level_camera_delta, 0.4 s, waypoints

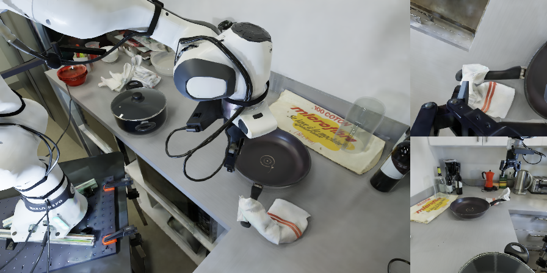R 81 502 431, 0 100 4, 34 -4 94, 88. Camera 779, 0 70 72, 100 0 0

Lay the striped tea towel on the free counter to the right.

R547551431495508501500
